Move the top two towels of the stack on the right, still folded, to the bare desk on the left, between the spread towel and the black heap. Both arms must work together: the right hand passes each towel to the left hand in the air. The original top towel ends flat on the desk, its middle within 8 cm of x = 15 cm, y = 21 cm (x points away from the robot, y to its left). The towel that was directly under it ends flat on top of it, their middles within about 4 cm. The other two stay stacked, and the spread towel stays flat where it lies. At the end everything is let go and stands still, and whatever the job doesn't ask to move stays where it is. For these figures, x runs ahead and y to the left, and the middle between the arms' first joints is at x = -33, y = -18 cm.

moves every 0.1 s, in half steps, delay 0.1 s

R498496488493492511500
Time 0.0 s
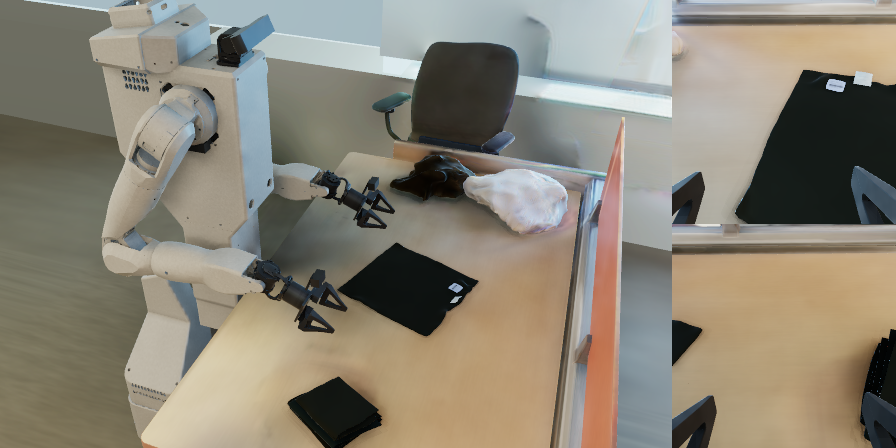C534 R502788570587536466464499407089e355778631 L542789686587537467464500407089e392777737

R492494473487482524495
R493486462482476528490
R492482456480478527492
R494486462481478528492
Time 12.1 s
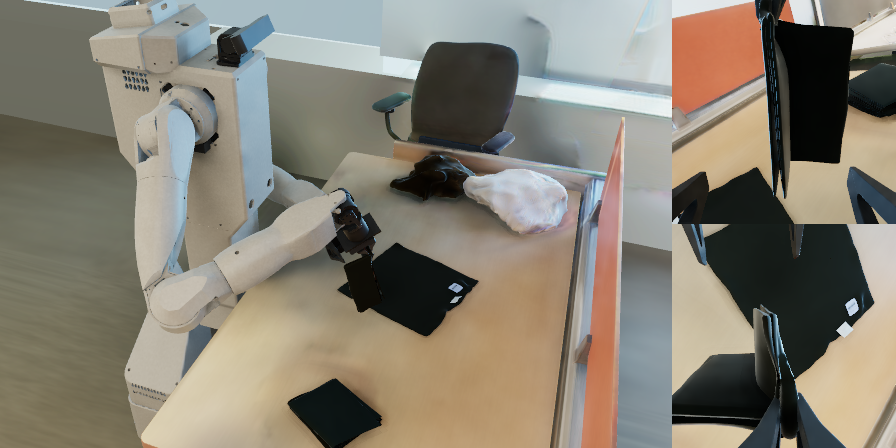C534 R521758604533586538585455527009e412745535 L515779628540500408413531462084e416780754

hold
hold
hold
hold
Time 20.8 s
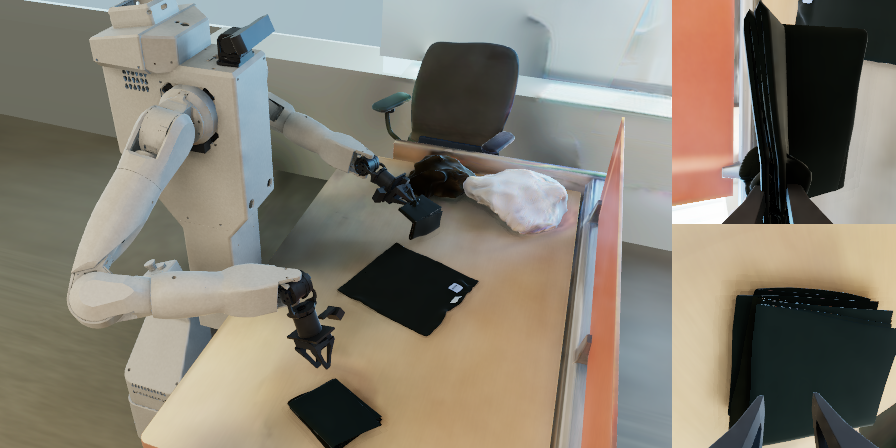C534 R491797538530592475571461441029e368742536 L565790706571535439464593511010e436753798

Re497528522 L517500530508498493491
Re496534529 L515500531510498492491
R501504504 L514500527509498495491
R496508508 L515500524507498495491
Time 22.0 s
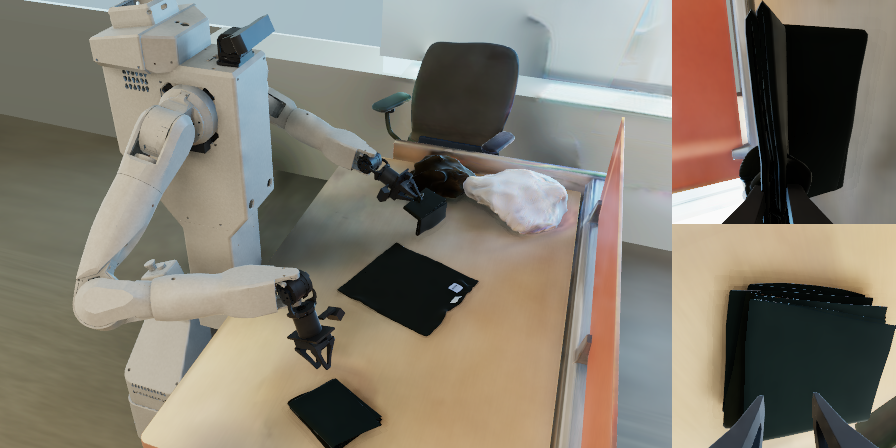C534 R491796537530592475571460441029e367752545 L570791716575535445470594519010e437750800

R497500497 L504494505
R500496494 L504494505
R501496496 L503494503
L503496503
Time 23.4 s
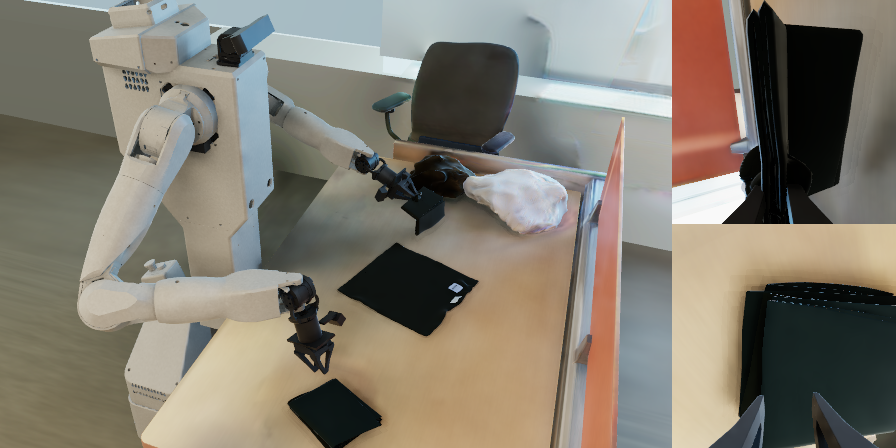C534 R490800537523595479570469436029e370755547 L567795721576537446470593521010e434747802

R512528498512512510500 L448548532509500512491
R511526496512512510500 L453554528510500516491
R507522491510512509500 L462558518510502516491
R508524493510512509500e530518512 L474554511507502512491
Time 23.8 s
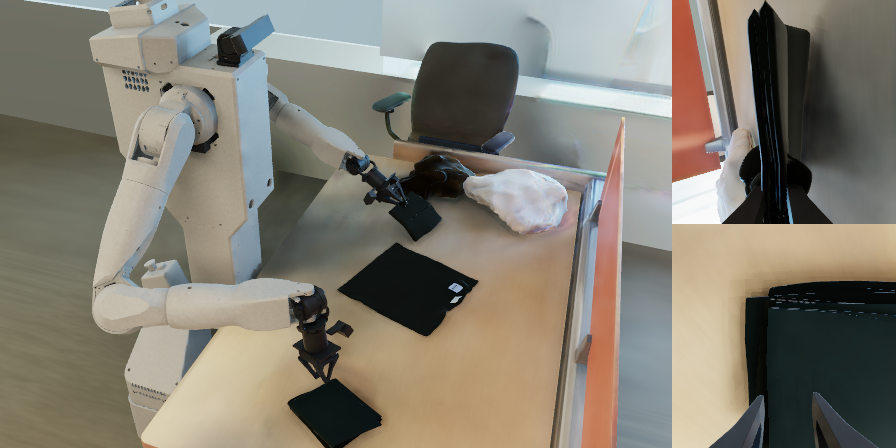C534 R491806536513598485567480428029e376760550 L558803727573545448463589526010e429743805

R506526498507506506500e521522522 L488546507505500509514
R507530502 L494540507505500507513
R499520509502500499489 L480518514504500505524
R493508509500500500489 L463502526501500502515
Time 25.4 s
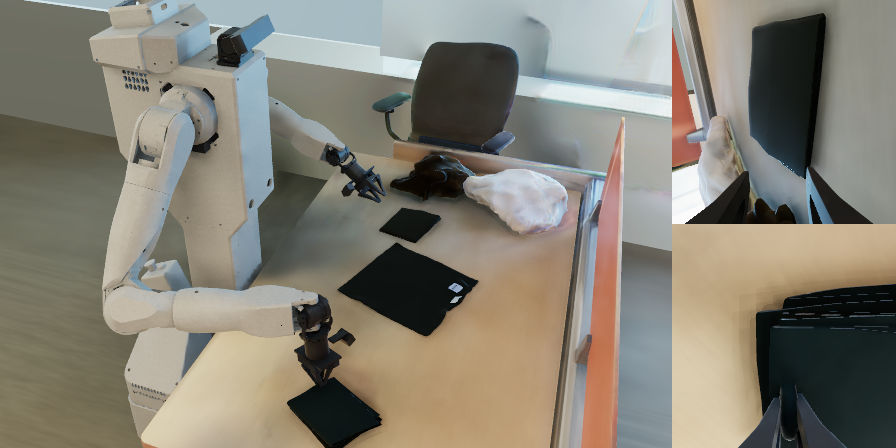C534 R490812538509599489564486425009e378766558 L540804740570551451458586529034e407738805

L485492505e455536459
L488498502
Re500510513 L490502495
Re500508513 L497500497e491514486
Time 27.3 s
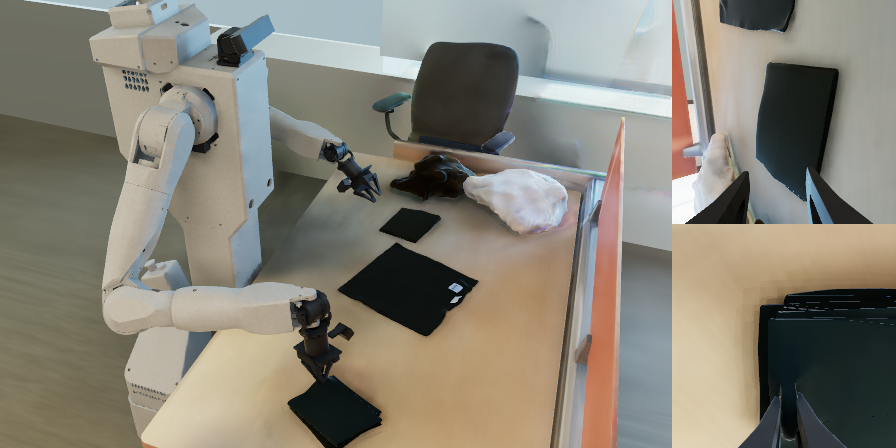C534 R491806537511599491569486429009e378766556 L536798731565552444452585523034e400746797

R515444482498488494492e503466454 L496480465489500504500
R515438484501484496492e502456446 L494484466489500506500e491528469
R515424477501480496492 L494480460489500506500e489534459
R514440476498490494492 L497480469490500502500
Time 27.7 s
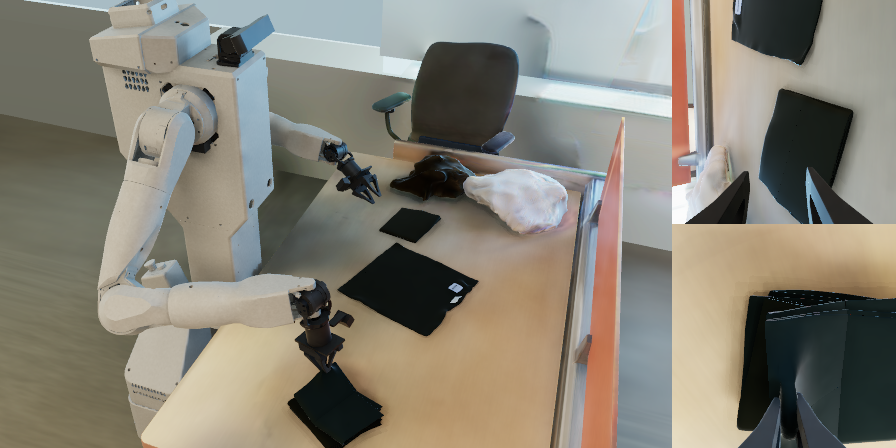C534 R493795535515599494576485437009e379760549 L534795724563550441448584517034e398751792

R515444484500490494492e501456455 L495486470491500503500
R514442493502484495492e499444445 L496486465489500506500e497522474
R513424484500480494492 L494482455488500507500e497528467
R516434473495488493492 L497484467490500502500
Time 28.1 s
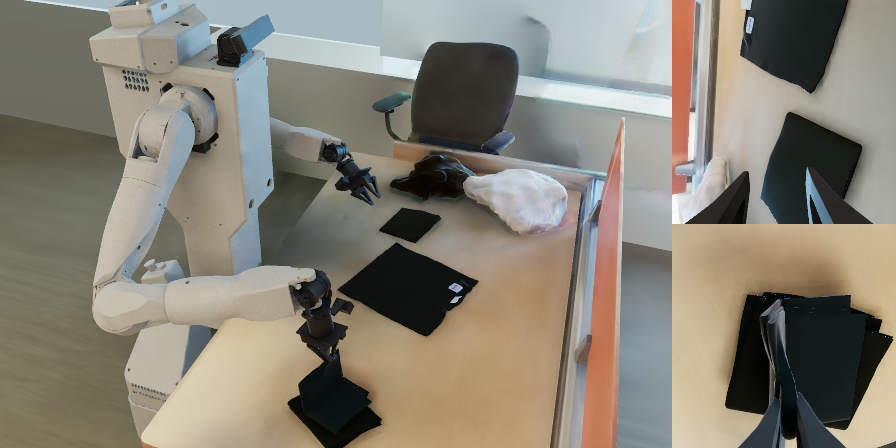C534 R495785534518598498581484444009e380752541 L533792717561548437446583511034e397755786

R518442491500486494492e503448456 L495488468492500503500
R519444510504478494492e503438450 L494488462489500506500
R517432500502478493492 L492484454488500507500e500524470
R526416495498478488492 L491482446486502507500e500528464
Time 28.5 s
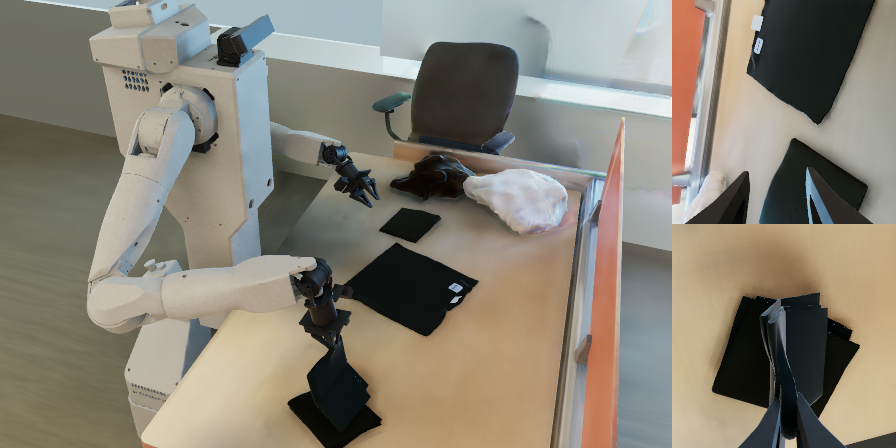C534 R498774533522598502587481454009e381744534 L531790709558546433443582506034e397759782

R528426519500474489492e514454467 L491484441483500511500
R519456529504480492492e507452468 L494488455486500507500
R517460528500482494492 L495486453486500507508
R523458534498478490492 L492488443483500511508
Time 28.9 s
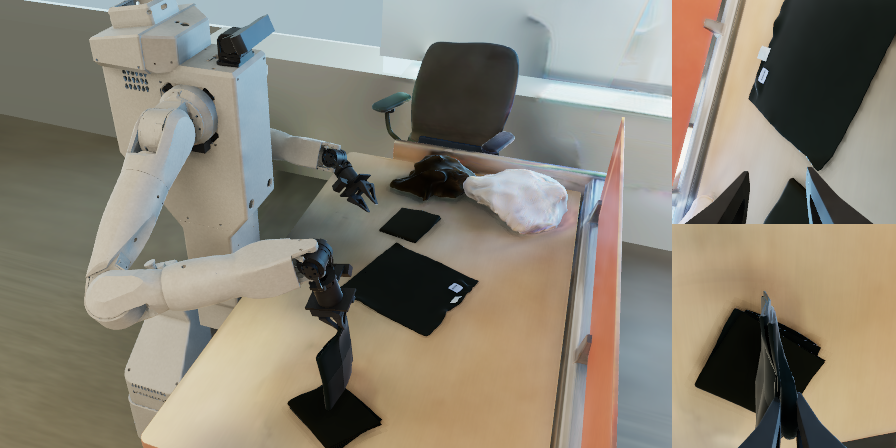C534 R503763537528596507592476468009e383736528 L529787699555542428438579499036e397763776

R528466560502474489492e521484488 L486486426477502513509
R525480574504476492492e519486489 L488486428477502513506
R518486568502480493492 L490490431479502512508
R522480560501482491492 L489492429481500511505
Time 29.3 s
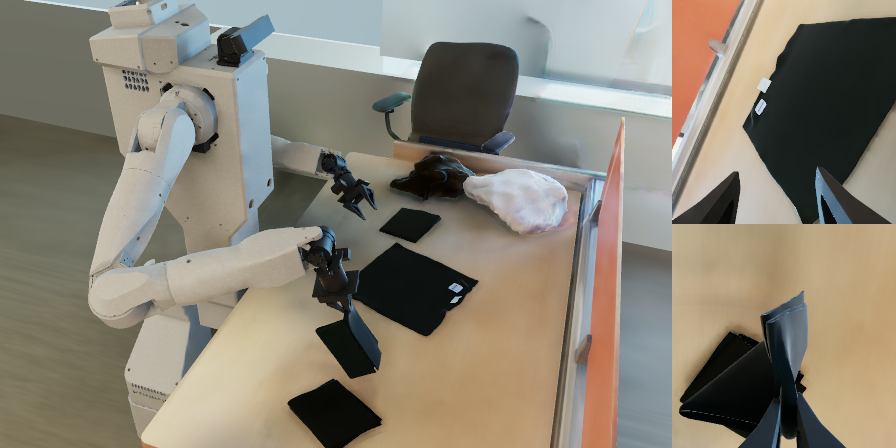C534 R507759549531594513594472483009e386735527 L526785685550535421432572489047e399767770

R523488568503480490492 L489492429481500511507
R522496573504480492492e528504500 L489494429479500512505
R520496573504480492492e530502500 L492496431479500512507
R520488567502482493492 L492498431480500514505
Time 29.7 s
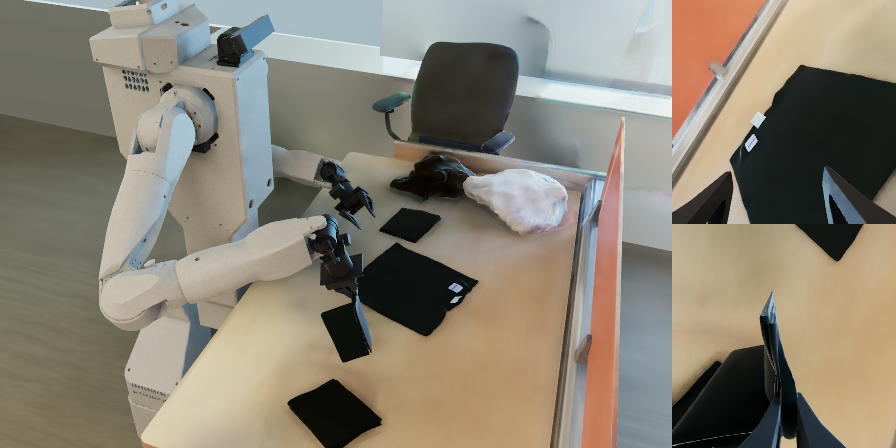C534 R510759563533592519594467495009e391737528 L523783670546527416426565480056e399772762

R524484566501482491492 L491496429480502514507
R524490572501480491492 L490494431479502512505
R520496573504480492492e535514509 L490496431481500511507
R522494571504482492492e537510508 L489496429480500514505
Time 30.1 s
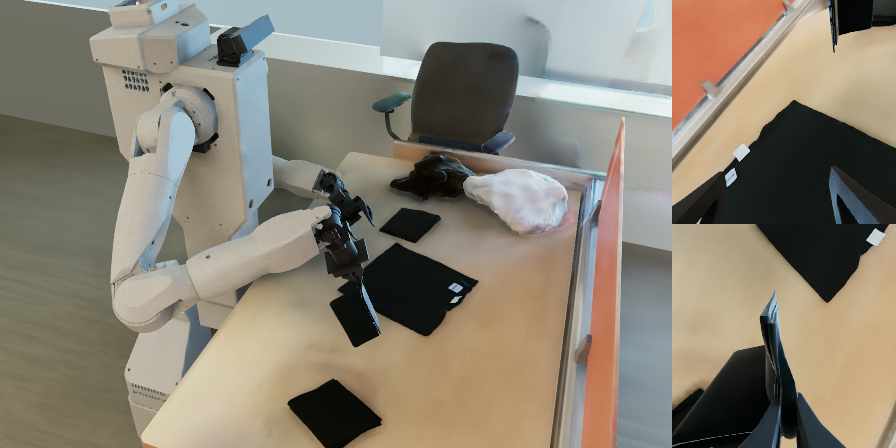C534 R514758576535591524593463507009e397740530 L521781656543519412421555474064e400776753

R521488558502484493492 L490496427480500514507e504516454
R520488554502486493492 L494494430480500514505e507514455
R516490550502488493492 L494498449484500510505
R513496546502488495492 L498500467490500508500
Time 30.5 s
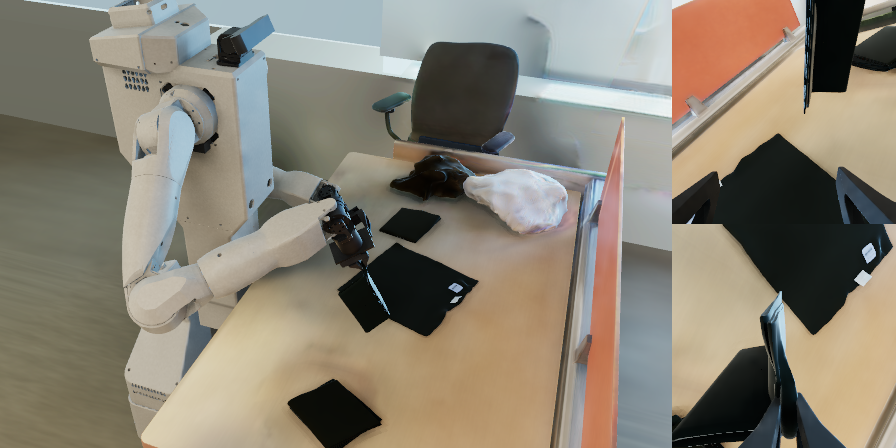C534 R517757587535589529590459516009e403743532 L518780642540510409416544468071e400779744

R511496536501490497492 L499500473491498505500
R511494530501492497492e521496499 L499500473491500505500
R510494528501492496492e518492498 L495500470491500505500
R511492524501492496492 L496502472494500507500
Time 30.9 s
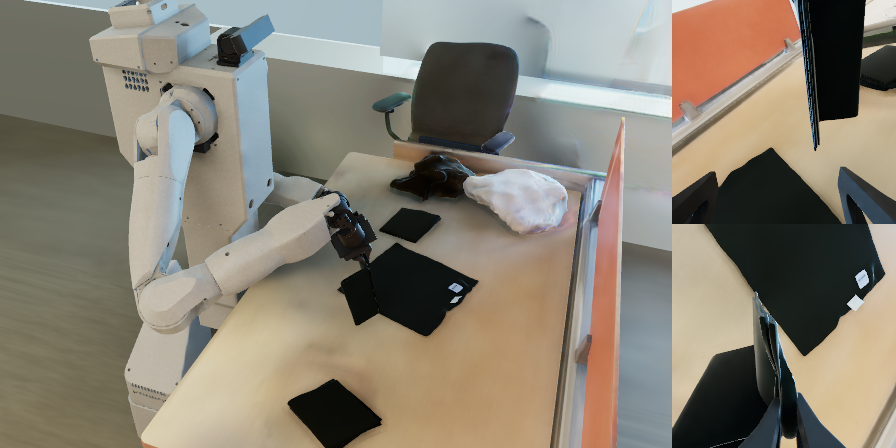C534 R519758595535588533588457522009e407745534 L517780636539506408414538466073e400780739

R511492524501494496492 L496500472491500505505
R509494524501494497492 L497500475491500505505
R508496521501494497492 L500502483495498504500
R505498513 L500502487497498503500
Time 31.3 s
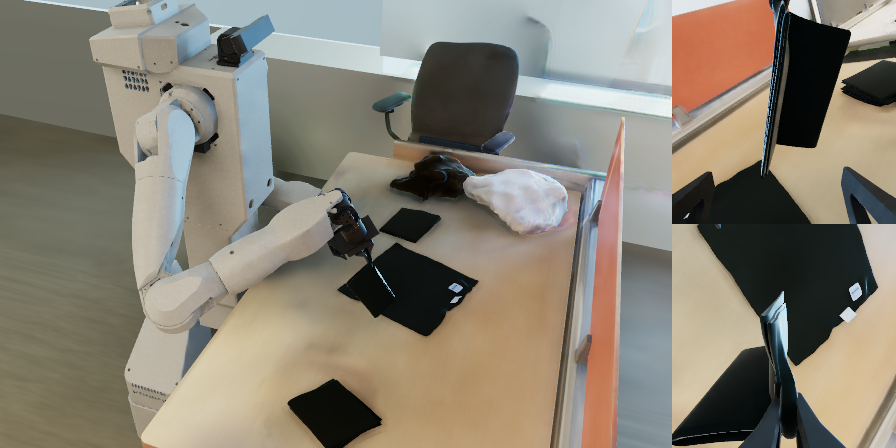C534 R520757600535587534586456526009e410745535 L516779631539503408413534465077e400781735

R505498509 L499502485497500503500
R505498509502498499492 L498504484495500504500
R504496511e509490495 L499502485
R503496509501496497492e508488493 L501502491
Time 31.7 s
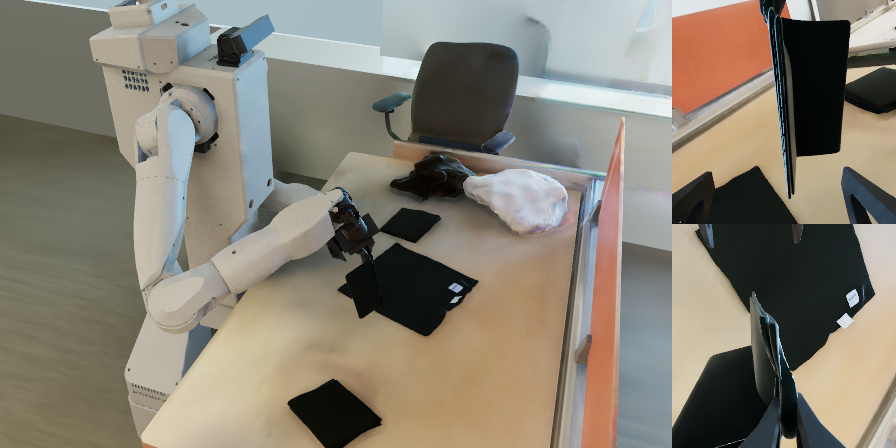C534 R521757602535587535585455527009e411746535 L515779628538501408412532464077e400781733

R505494507 L501504497
R504496499 L503504501e506500511
R504496499 L503504501e506500511
R502496499 L500504500
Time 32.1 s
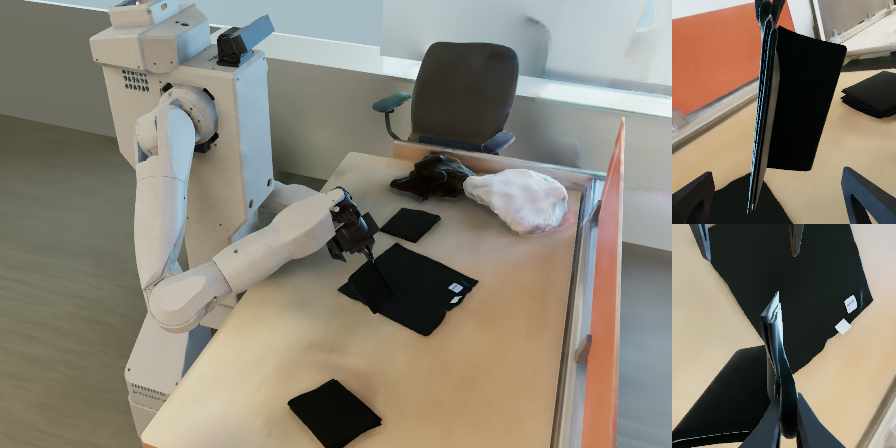C534 R521758603535587536584454529009e411745535 L515778627539500408412531463077e400781732

L501506502
L501506502
L501504502
hold
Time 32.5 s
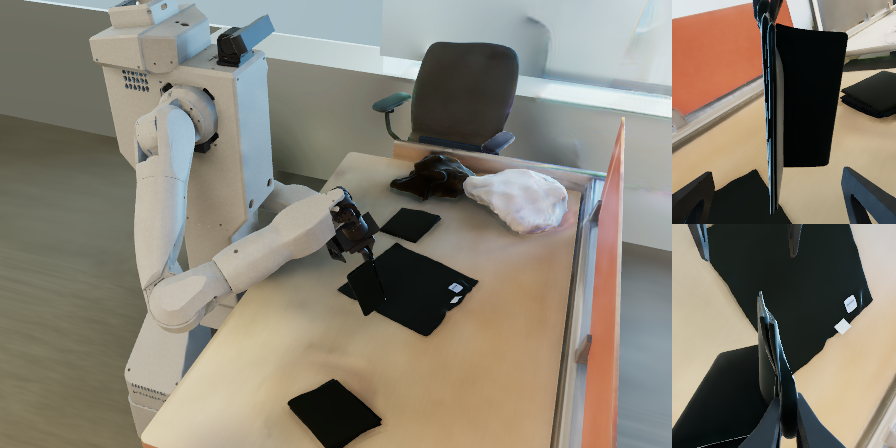C534 R521757603535586536584454529009e412745535 L515779627539500408412531463077e400781733

hold
hold
hold
hold
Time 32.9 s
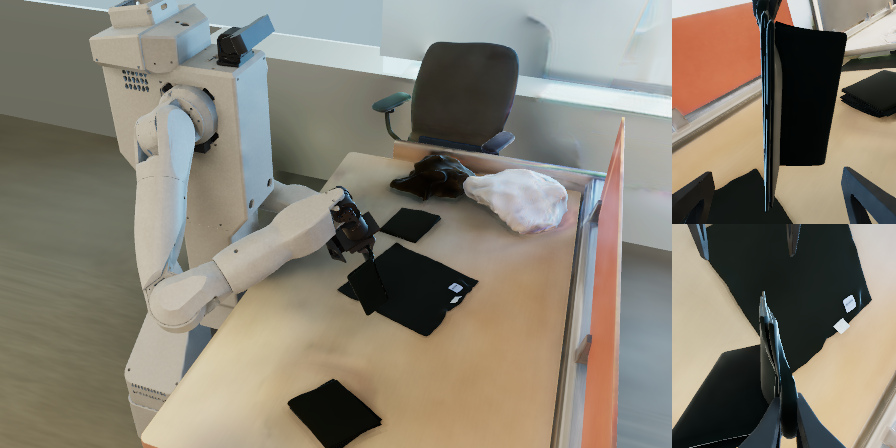C534 R521757603535586536584454529009e412745535 L515779627539500408412531463077e400781733

hold
hold
hold
hold
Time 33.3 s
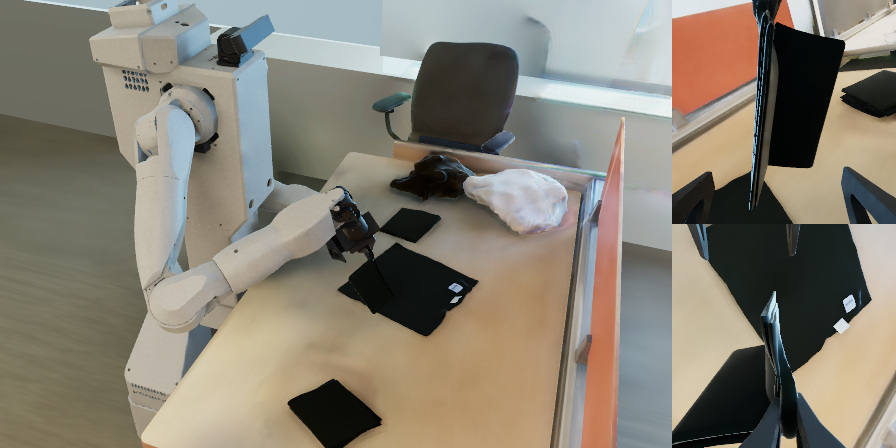C534 R521757603535586536584454529009e412745535 L515779627539500408412531463077e400781733

hold
hold
hold
hold
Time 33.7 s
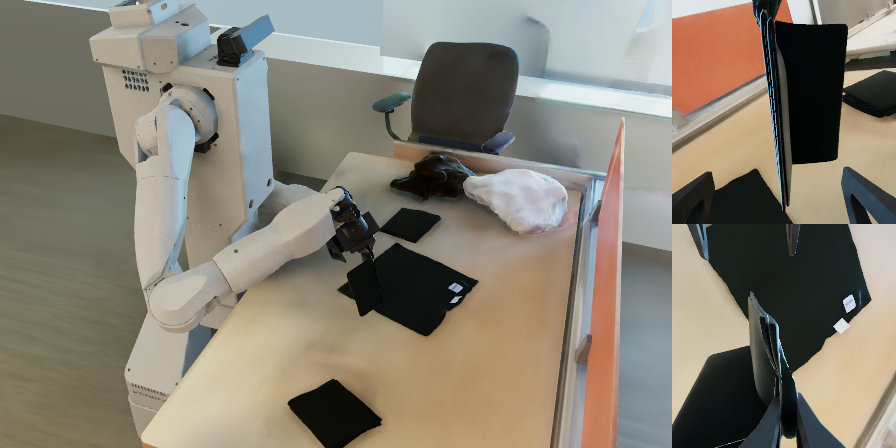C534 R521757603535586536584454529009e412745535 L515779627539500408412531463077e400781733

hold
hold
hold
hold
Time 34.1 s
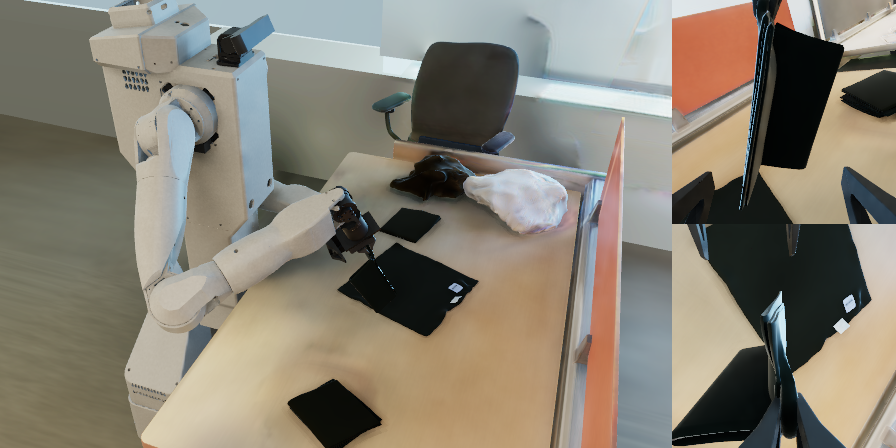C534 R521757603535586536584454529009e412745535 L515779627539500408412531463077e400781733

hold
hold
hold
hold
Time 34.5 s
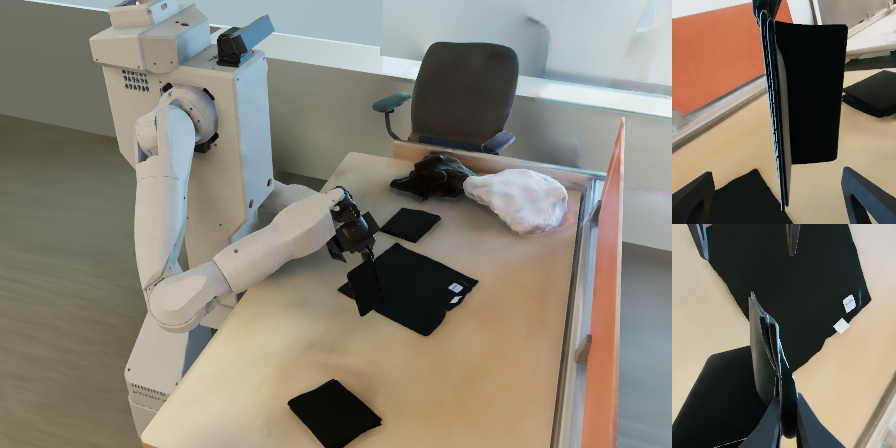C534 R521757603535586536584454529009e412745535 L515779627539500408412531463077e400781733

hold
hold
hold
hold
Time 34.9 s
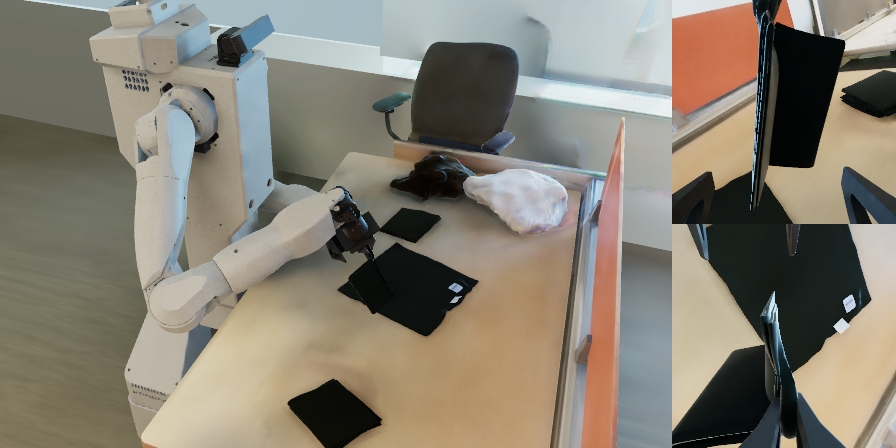C534 R521757603535586536584454529009e412745535 L515779627539500408412531463077e400781733

hold
hold
hold
hold
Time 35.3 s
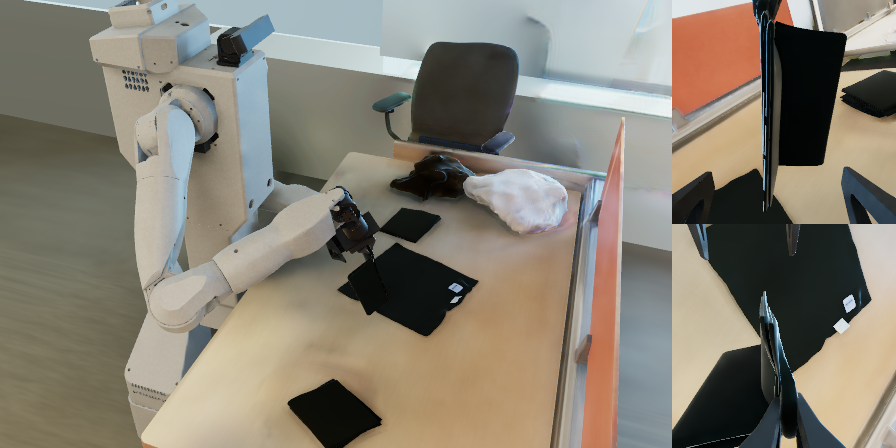C534 R521757603535586536584454529009e412745535 L515779627539500408412531463077e400781733

hold
hold
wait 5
L510500481
L519498463501498497500
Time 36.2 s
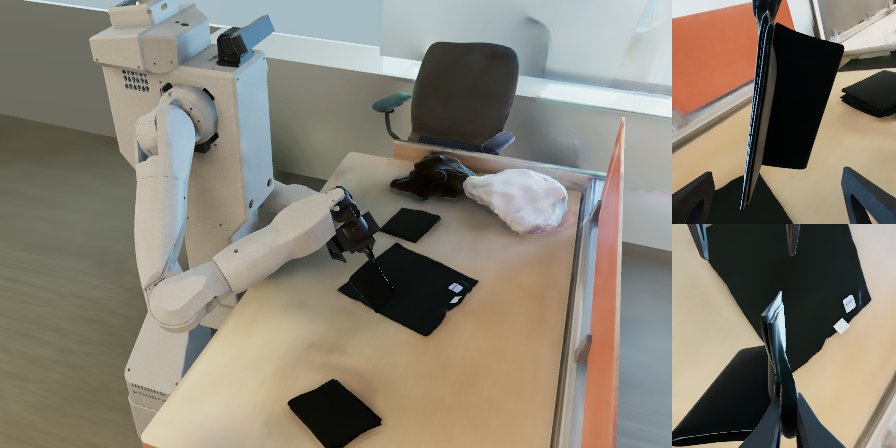C534 R521757603535586536584454529009e412745535 L515779627539501408412531463077e401781732

L522496460
L518492468499498496500
L515496477501498496500e525508493
L513500478e525506497
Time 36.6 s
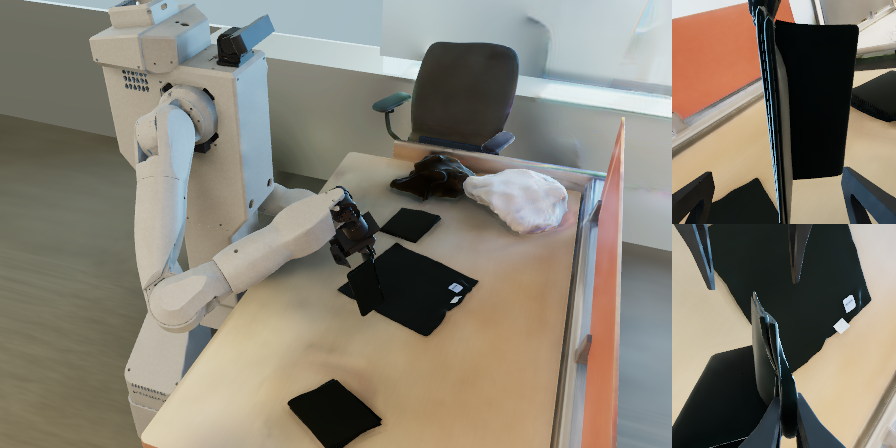C534 R521757603535586536584454529009e412745535 L519779621540500408413532462077e404783728

L512500474
L515500477
L515500477
L511496477
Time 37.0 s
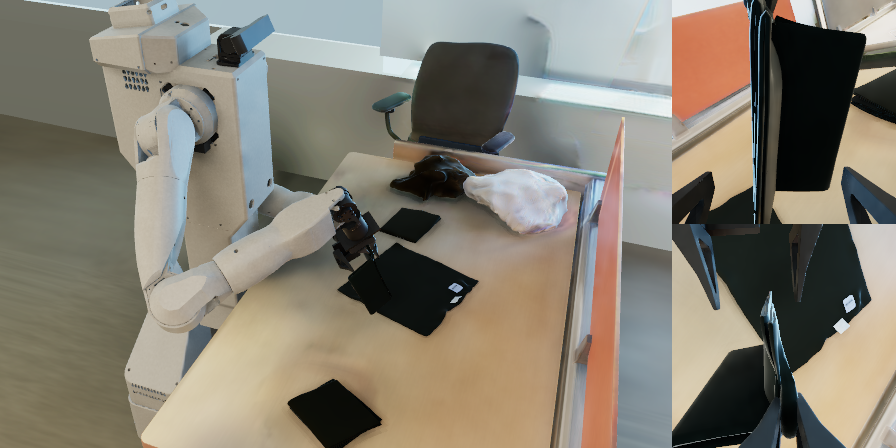C534 R521757603535586536584454529009e412745535 L521779617540501408414534462077e408784727

L508496480e521504499
L509498484499500498493e520504503
L508500486501500497493
L511502490
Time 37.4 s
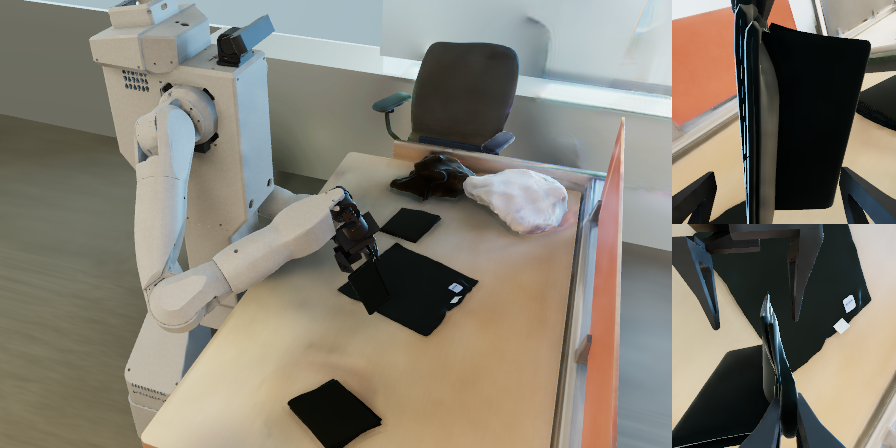C534 R521757603535586536584454529009e412745535 L522779613540500408414534462072e411785726

L507498489
L504498492500500500460
L502498493500500500460e511502507
L501500496500500500460e512502509
